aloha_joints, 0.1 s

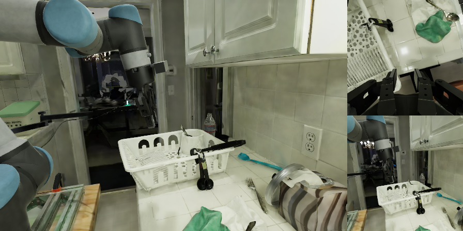R joints -199 -114 121 -107 -88 17, 383 22 296, 18 -2 -98, -58 -81 -9, 31. Camera 152 -491 429, 50 84 -22, 85 -52 -4
[-3.469, -1.997, 2.110, -1.861, -1.529, 0.300, 0.37]

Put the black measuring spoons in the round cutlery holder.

[-3.382, -1.837, 2.307, -2.455, -1.485, 0.289, 0.26]
